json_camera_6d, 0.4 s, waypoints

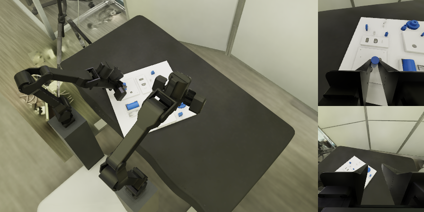R 94 -64 954, 40 -35 85, 86 46 -21, 34. L -181 -105 1352, 61 6 79, 51 74 -44, 12. Camera 1178, 0 -51 -86
{"right": {"position": [0.094, -0.064, 0.954], "rotation": [0.312, -0.817, -0.484, 0.864, 0.456, -0.213], "gripper": 0.034}, "left": {"position": [-0.181, -0.105, 1.352], "rotation": [0.611, -0.672, -0.419, 0.508, 0.738, -0.444], "gripper": 0.012}}

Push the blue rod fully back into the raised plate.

{"right": {"position": [0.094, -0.064, 0.954], "rotation": [0.312, -0.817, -0.485, 0.864, 0.456, -0.214], "gripper": 0.034}, "left": {"position": [-0.064, -0.051, 1.317], "rotation": [0.775, -0.482, -0.409, 0.251, 0.828, -0.501], "gripper": 0.000}}
